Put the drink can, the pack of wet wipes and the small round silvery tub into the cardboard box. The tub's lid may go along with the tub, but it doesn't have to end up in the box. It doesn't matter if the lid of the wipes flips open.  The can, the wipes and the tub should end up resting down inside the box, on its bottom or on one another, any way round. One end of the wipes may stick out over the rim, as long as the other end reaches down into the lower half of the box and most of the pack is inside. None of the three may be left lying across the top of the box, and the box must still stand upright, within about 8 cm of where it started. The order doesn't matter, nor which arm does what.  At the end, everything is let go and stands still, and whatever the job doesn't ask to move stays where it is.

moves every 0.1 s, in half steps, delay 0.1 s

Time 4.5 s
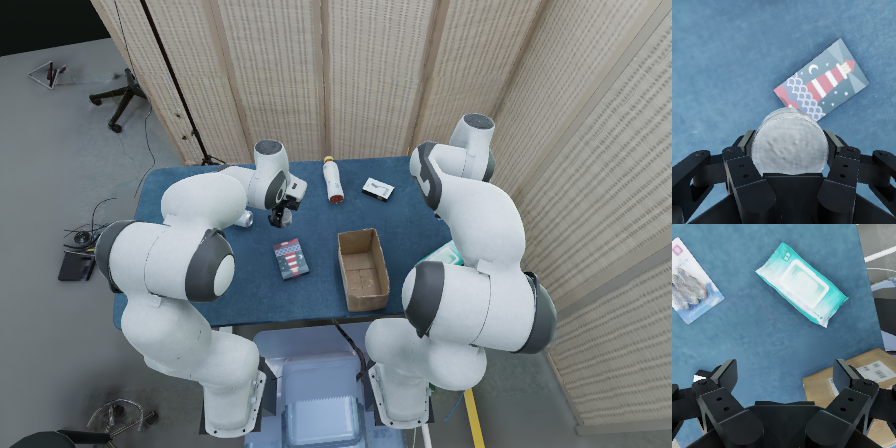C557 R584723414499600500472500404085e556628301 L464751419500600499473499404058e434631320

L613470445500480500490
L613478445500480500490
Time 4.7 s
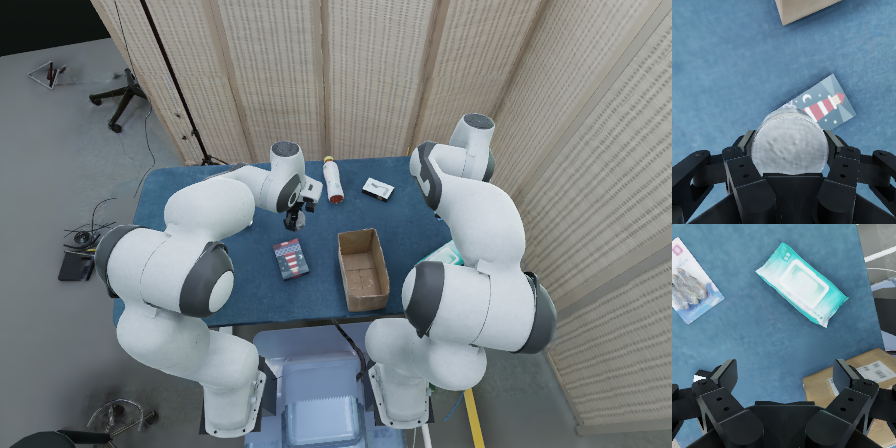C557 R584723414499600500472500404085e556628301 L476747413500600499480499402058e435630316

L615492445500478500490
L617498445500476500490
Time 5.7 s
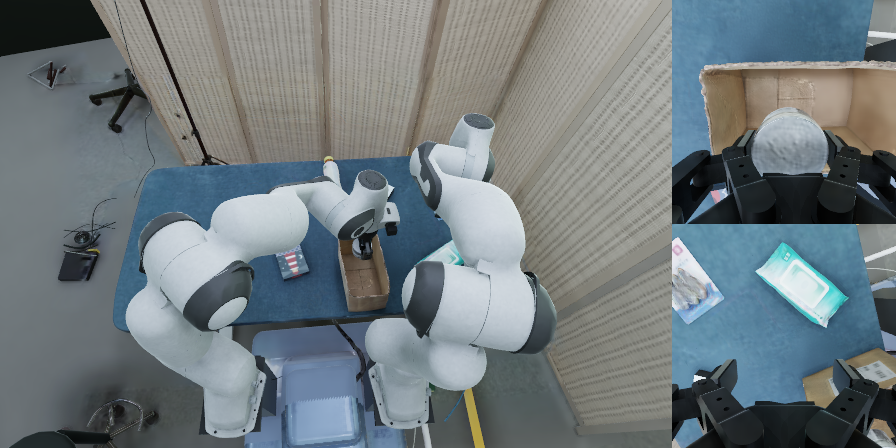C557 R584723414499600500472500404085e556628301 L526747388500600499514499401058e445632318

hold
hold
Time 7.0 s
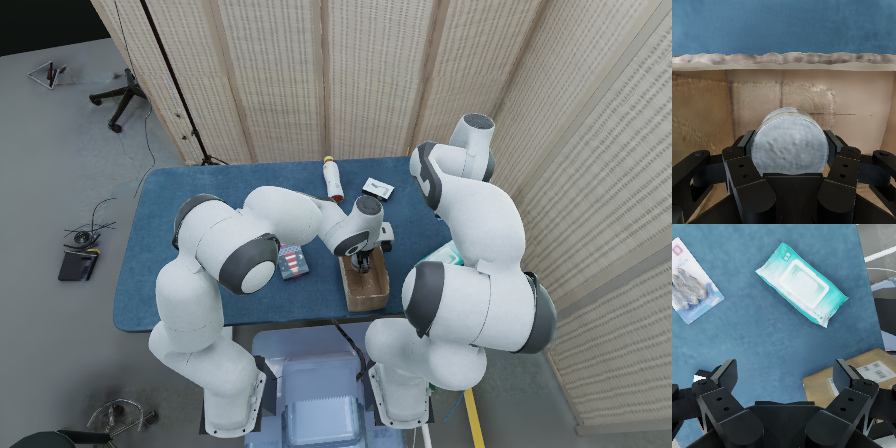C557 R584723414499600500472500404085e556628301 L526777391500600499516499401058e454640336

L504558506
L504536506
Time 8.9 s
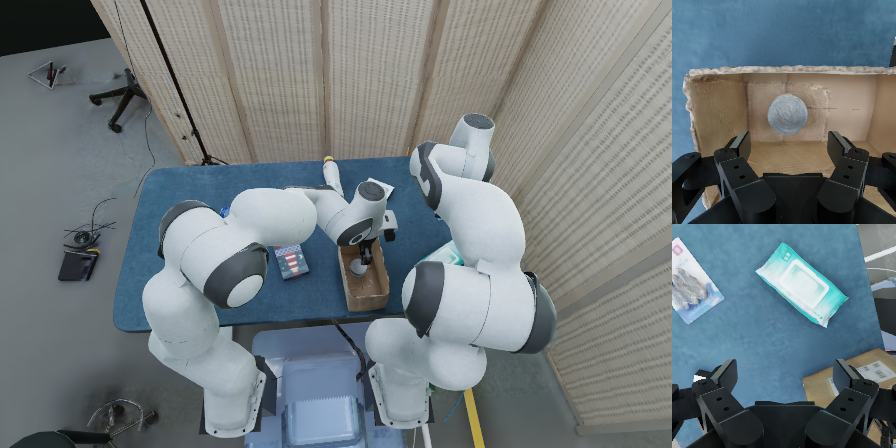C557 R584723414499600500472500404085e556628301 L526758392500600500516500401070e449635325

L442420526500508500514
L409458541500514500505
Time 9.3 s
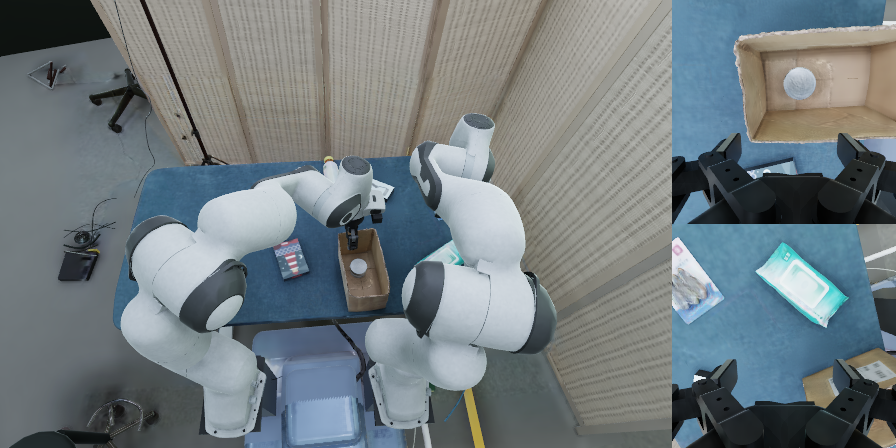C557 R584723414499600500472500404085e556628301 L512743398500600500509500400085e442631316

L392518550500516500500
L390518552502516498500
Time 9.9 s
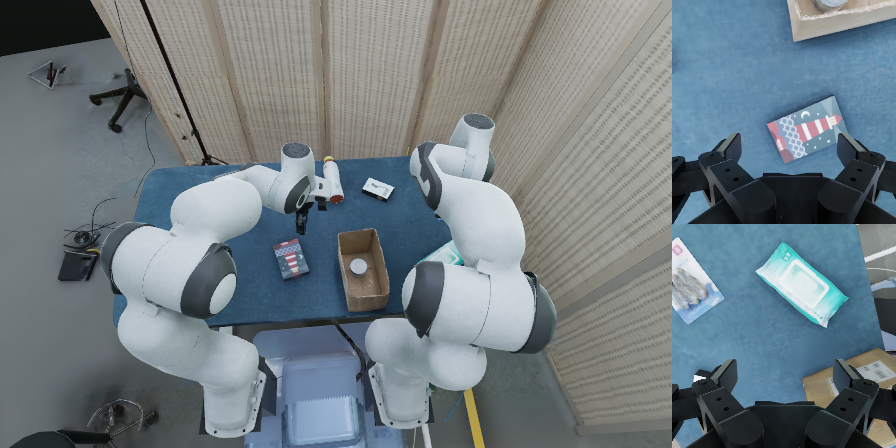C557 R584723414499600500472500404085e556628301 L476748415500600499493499400085e436630318

L392532554500508500500
L392530554500508500500
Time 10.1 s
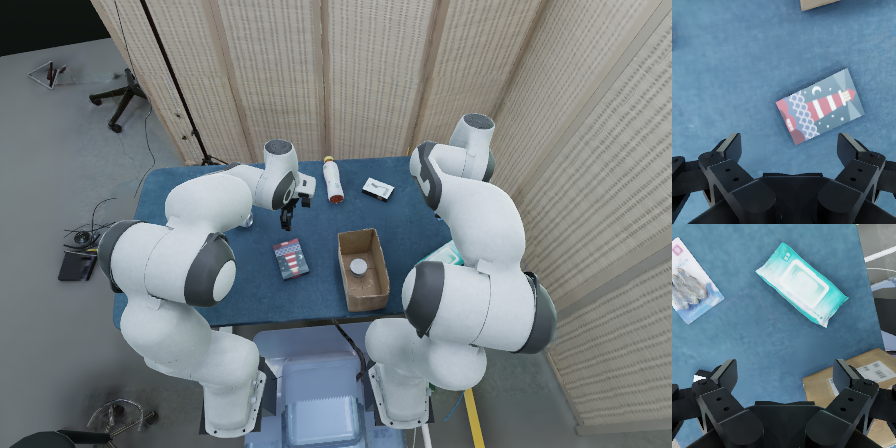C557 R584723414499600500472500404085e556628301 L465752420500600499490499401085e435631321

L392530554502510500500
L392532554502510500500
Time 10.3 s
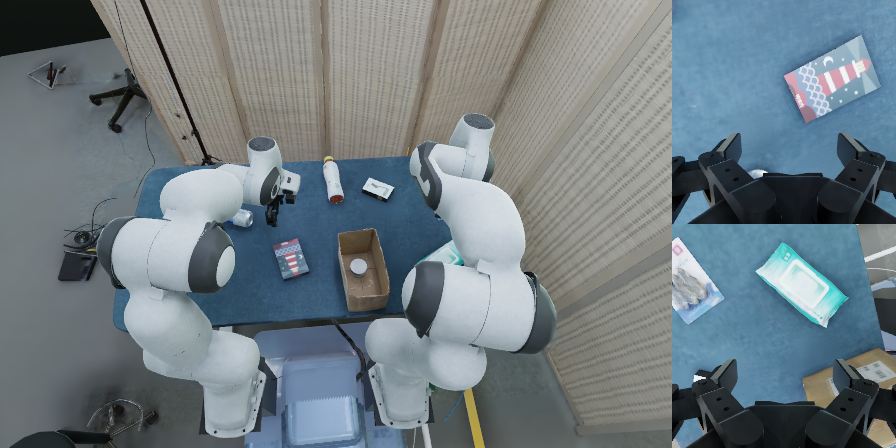C557 R584723414499600500472500404085e556628301 L453755425500600499487499401085e433632325

L392532554500510500500
L391530556500510500500
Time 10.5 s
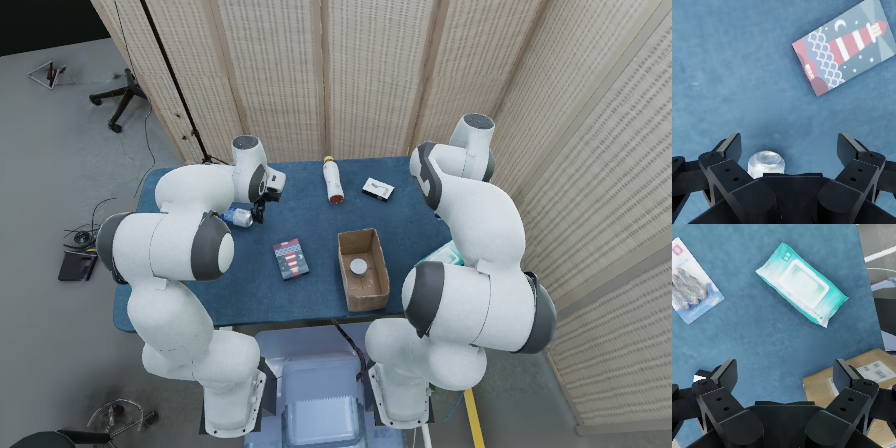C557 R584723414499600500472500404085e556628301 L441758431500600500483500401085e431634330

L393532556500508500500
L396536552500508500500
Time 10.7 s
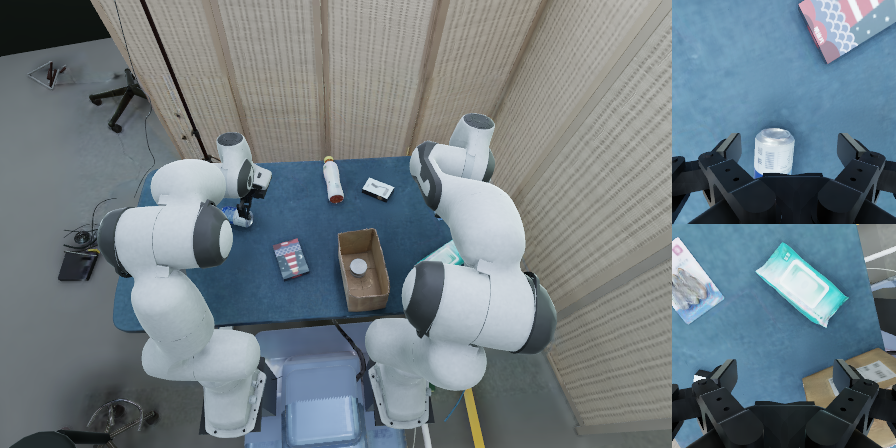C557 R584723414499600500472500404085e556628301 L429761436500600500480500402085e429636336

L412546545500508500500
L427554540500506500500
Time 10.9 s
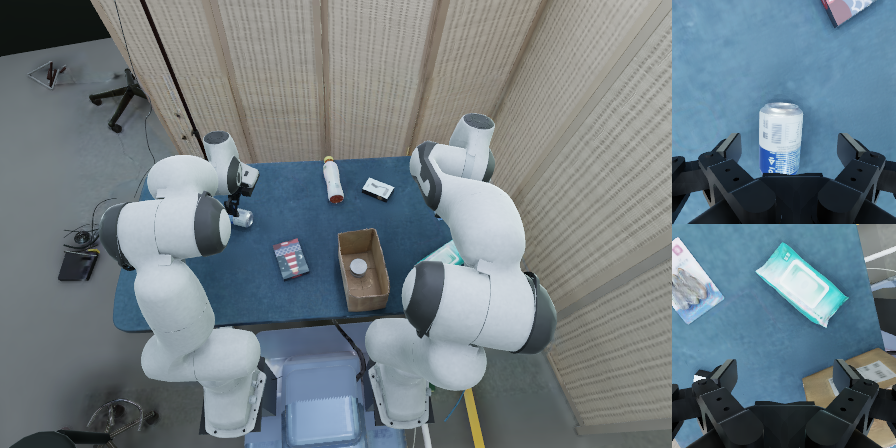C557 R584723414499600500472500404085e556628301 L418765441500600500477500403085e426639342

L462552523
L485544511
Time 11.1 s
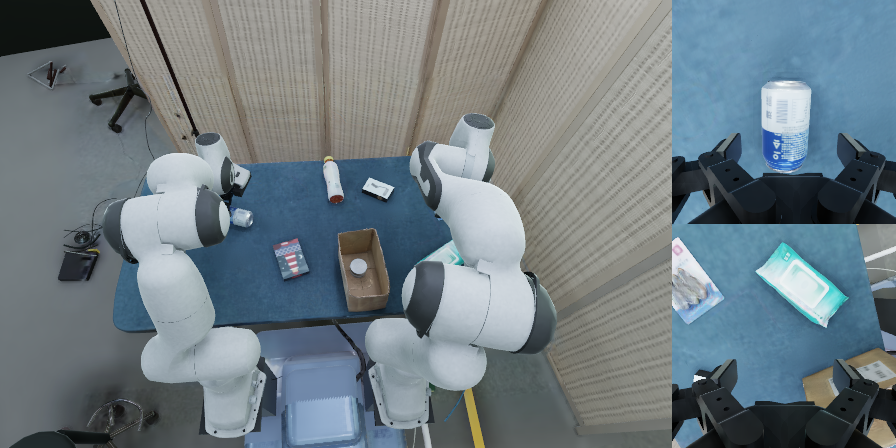C557 R584723414499600500472500404085e556628301 L412771445500600499476499403085e424642347

L502520502
L500506500
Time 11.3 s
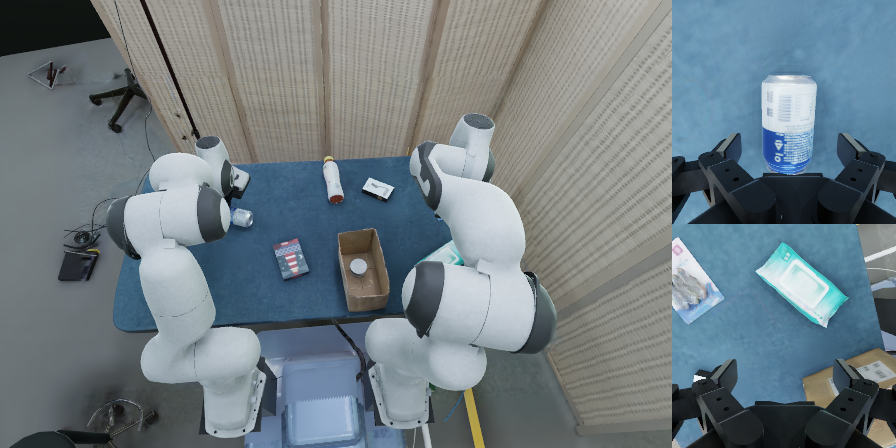C557 R584723414499600500472500404085e556628301 L411775445500600499476499403085e424644350

hold
hold
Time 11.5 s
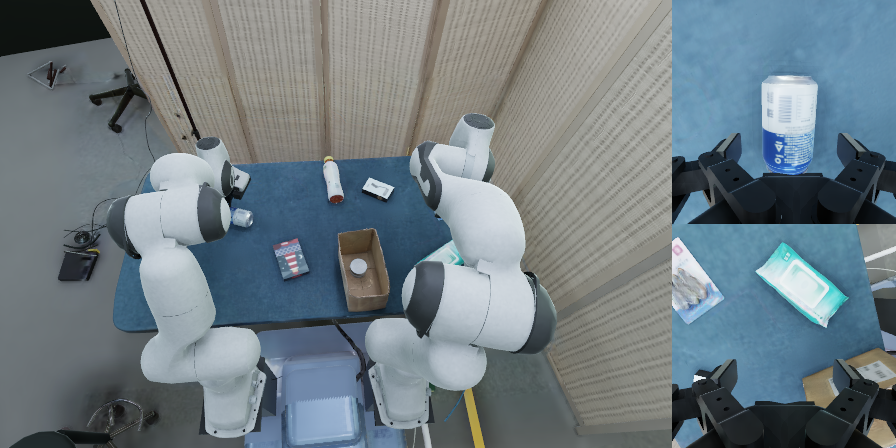C557 R584723414499600500472500404085e556628301 L411775445500600499476499403085e424645350

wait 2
L498524500500502500500
L498546500500504500500
L498566500
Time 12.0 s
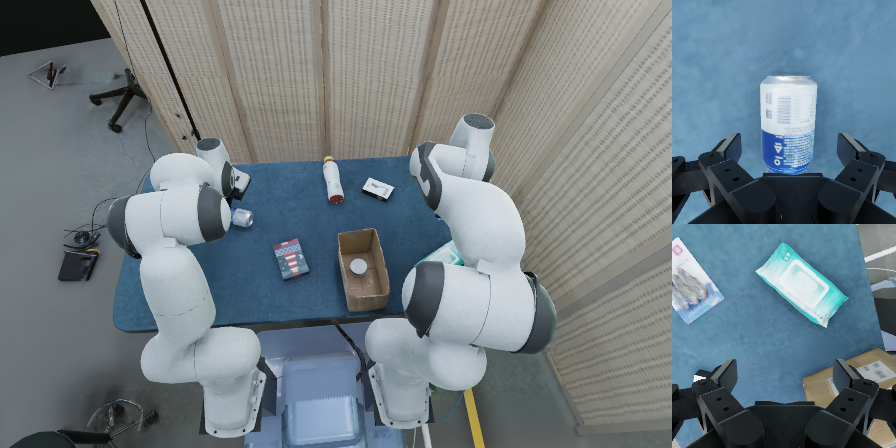C557 R584723414499600500472500404085e556628301 L411777445500600499474499403085e424646351

L500568502
L500552504
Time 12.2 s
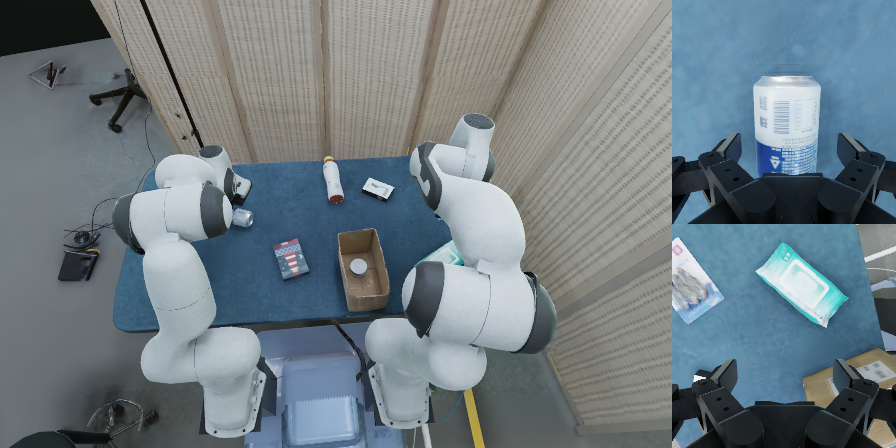C557 R584723414499600500472500404085e556628301 L411785445500600499474499403085e423649355

L500540504
L500518504500500498460
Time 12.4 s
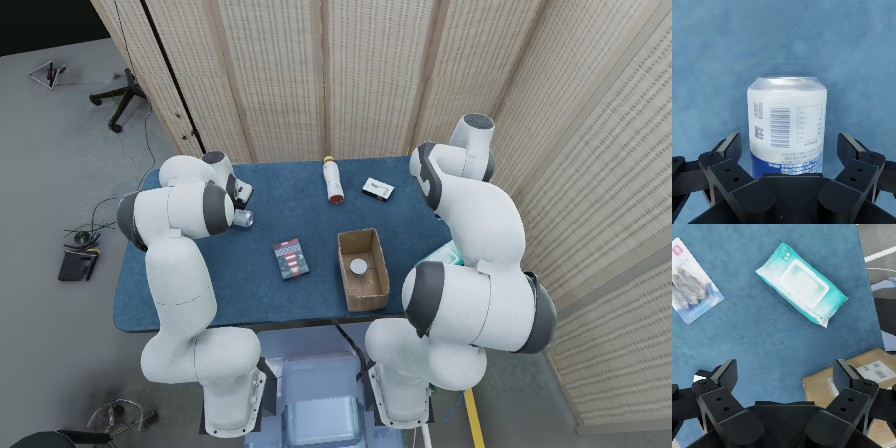C557 R584723414499600500472500404085e556628301 L411790445500600499474499403085e423651357

L500504504500500498460
L500498504500500500460
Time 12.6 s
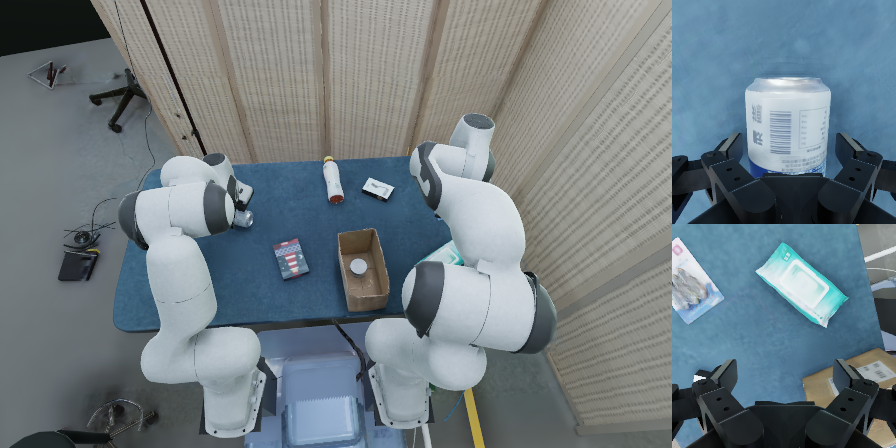C557 R584723414499600500472500404085e556628301 L411792445500600499474500403078e423652358

L500498502500500500460
L502500500500500500460
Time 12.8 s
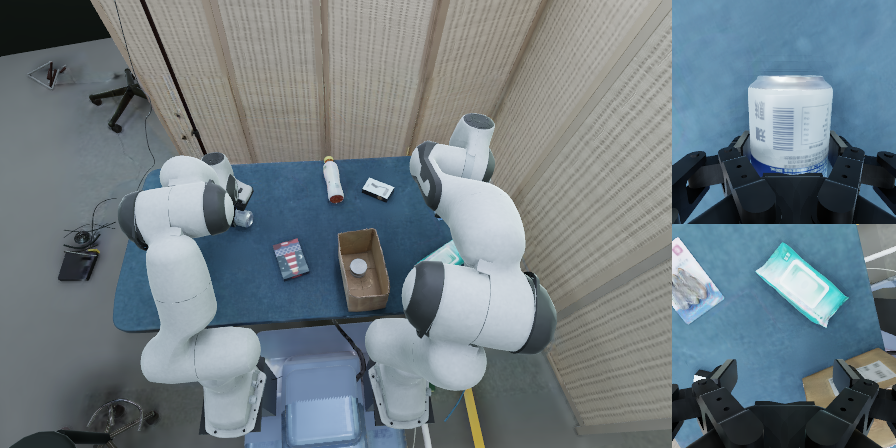C557 R584723414499600500472500404085e556628301 L410791445500600500474500403062e423652358

L500500500500500500460
L500500500500500500460
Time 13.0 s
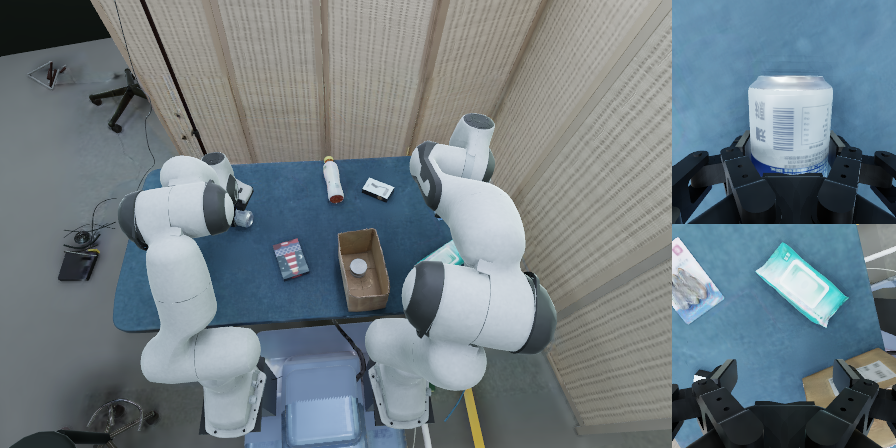C557 R584723414499600500472500404085e556628301 L410791445500600500474500403061e423652358

L500478500500500500460
L500456500
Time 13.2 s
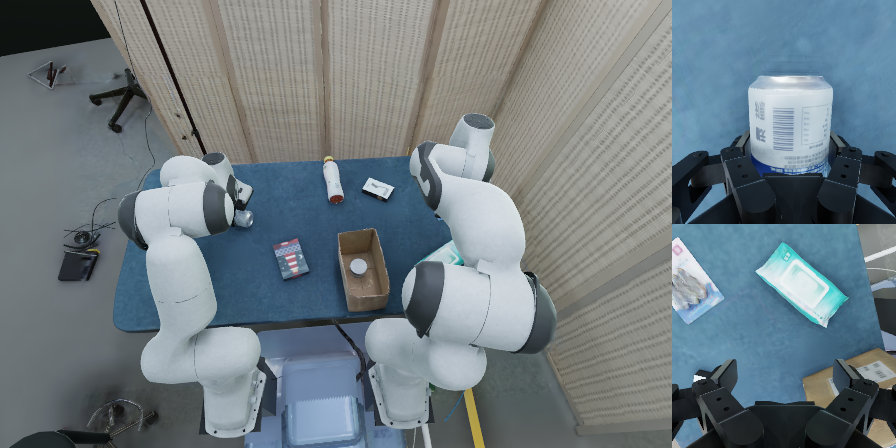C557 R584723414499600500472500404085e556628301 L411791445500600500474500403061e423652358

L502414498
L504392494
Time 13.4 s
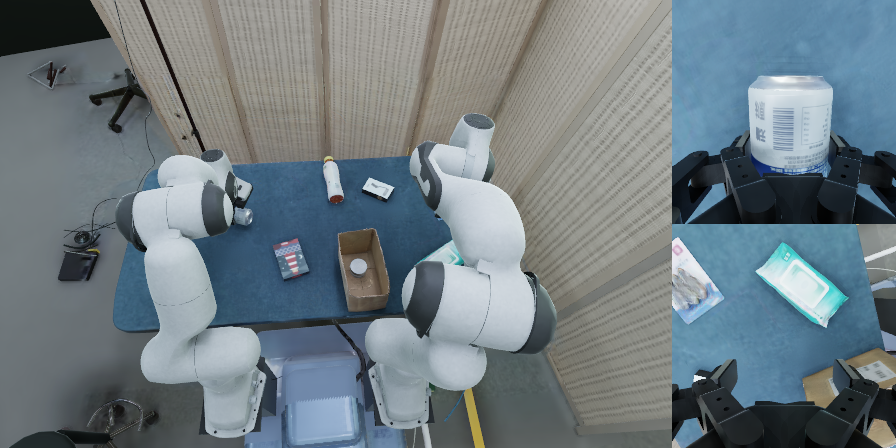C557 R584723414499600500472500404085e556628301 L411786445501600500474500403061e423649355

L532388480500498500490
L559398468500494500490
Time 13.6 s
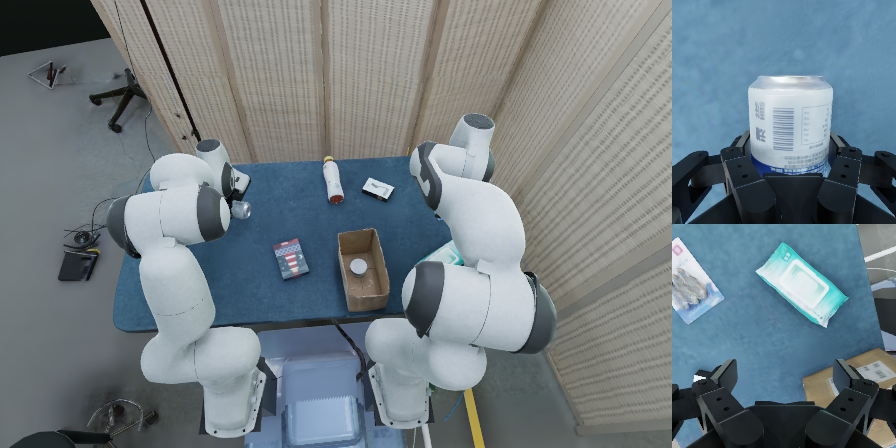C557 R584723414499600500472500404085e556628301 L412774445501600500474500403061e424644349

L590426455500492502490
L600444450500492502490
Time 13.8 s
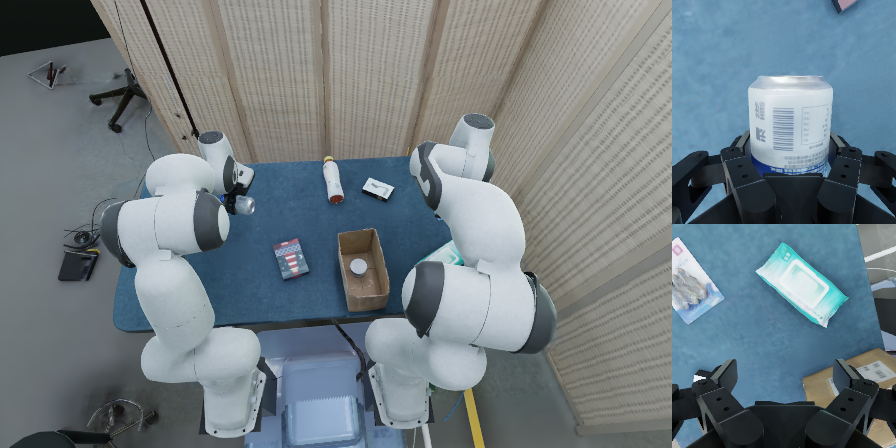C557 R584723414499600500472500404085e556628301 L420764441501600500477500403061e426639341

L604458446500490500490
L603458446500490500490
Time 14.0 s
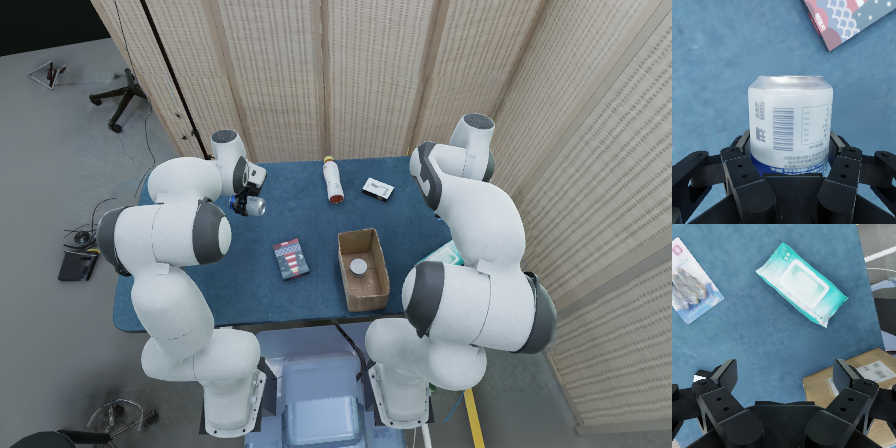C557 R584723414499600500472500404085e556628301 L431759435500600499480500402061e429635334

L603456446500490500490
L606458446500490500490
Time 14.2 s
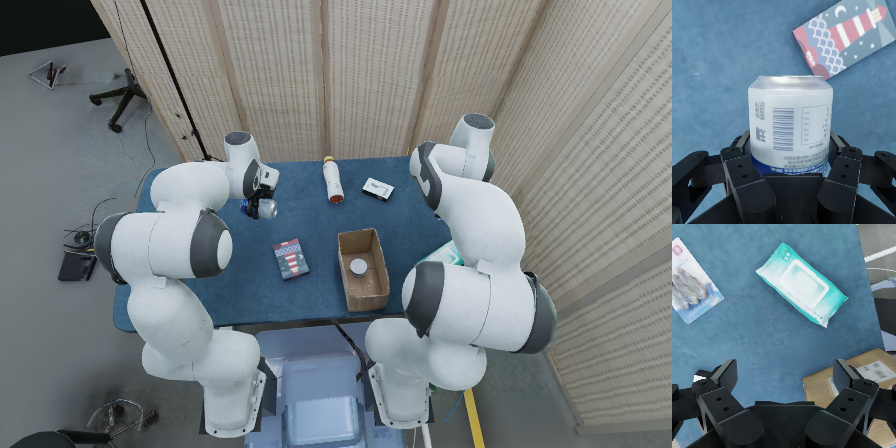C557 R584723414499600500472500404085e556628301 L442755430501600499484499401061e431633328

L606464446500490500490
L606466446500490500490
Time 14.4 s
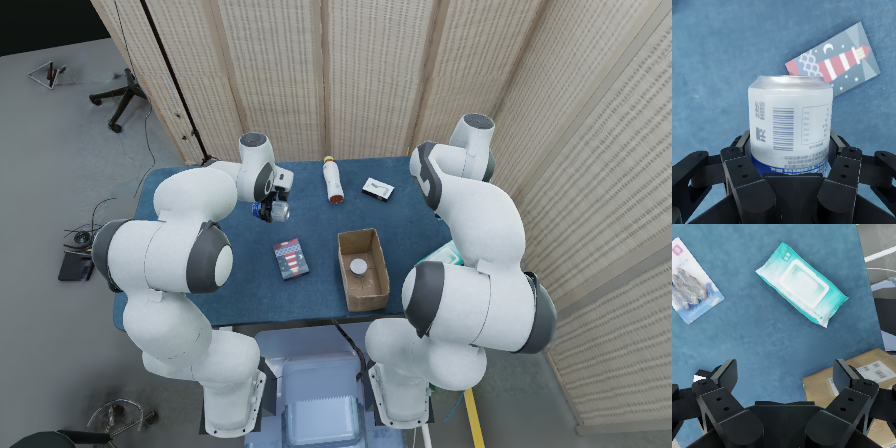C557 R584723414499600500472500404085e556628301 L454751424500600499487499401061e433631322

L608468446502488500490
L610468446502488500490
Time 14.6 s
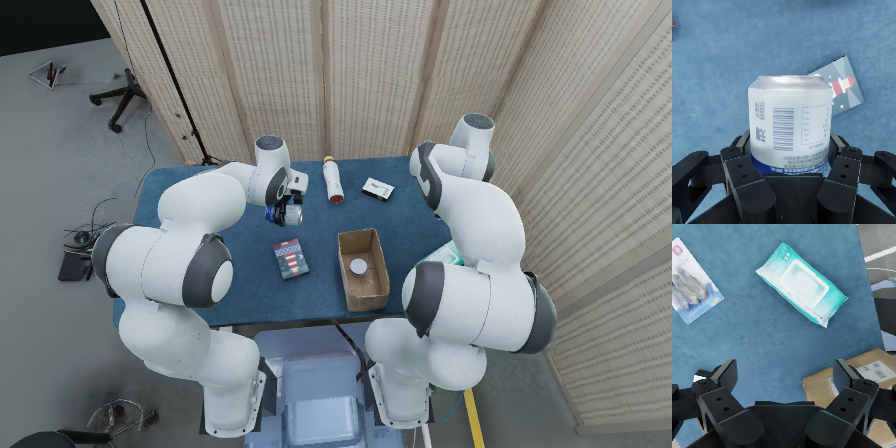C557 R584723414499600500472500404085e556628301 L465748418500600499491499400061e434630317

L611476444500490500490
L608482446500488500490
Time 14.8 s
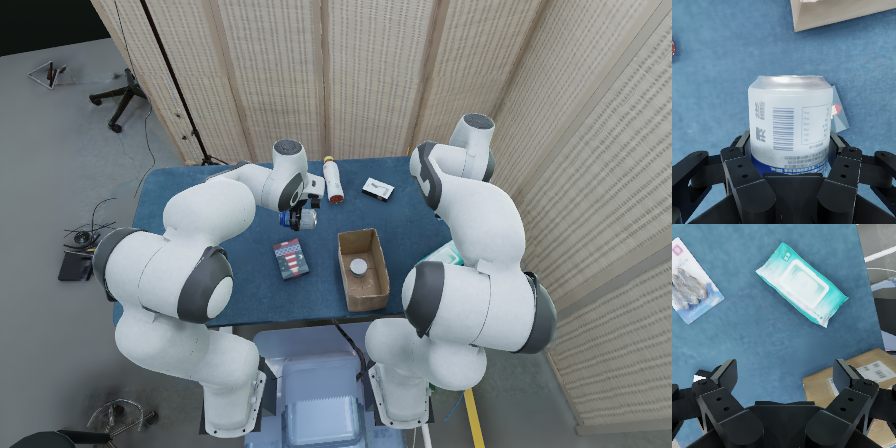C557 R584723414499600500472500404085e556628301 L477745412500600500495500400061e436629314

L610492446500486500490
L612496447500486500490
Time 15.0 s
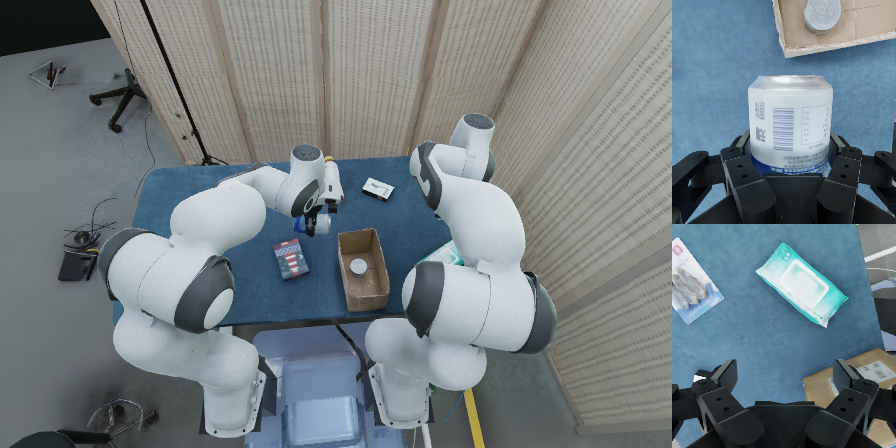C557 R584723414499600500472500404085e556628301 L489744406500600500500500400061e437629312

L612500447500486498490
L614502451500488498490
